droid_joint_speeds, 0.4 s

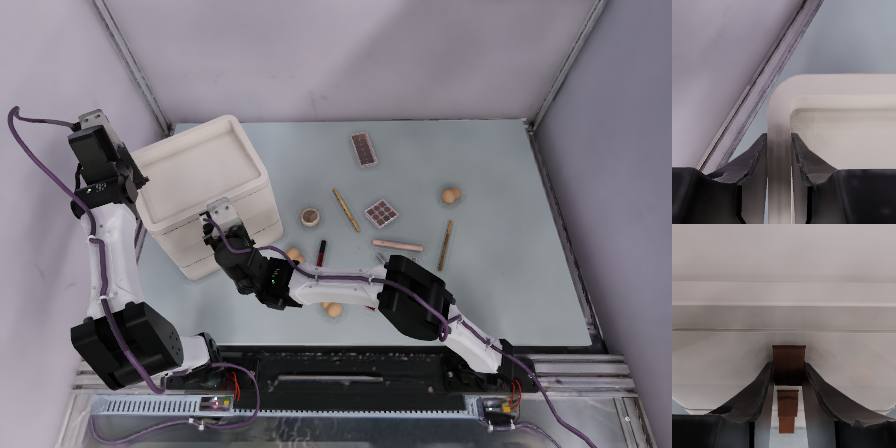R joints 75 132 105 20 44 5, 276 279 199, 86 51 -7, 51 -86 0, 20. L joints 22 76 75 -30 -7 -4, 354 475 270, 74 43 -51, 50 -86 0, 15. Camera -175 7 949, 51 3 -86, 1 -100 -2

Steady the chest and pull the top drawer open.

[0.16, -0.31, -0.53, 0.21, 0.16, 0.02, 0.85, 0.00, 0.00, 0.00, 0.00, 0.00, 0.00, 0.91]
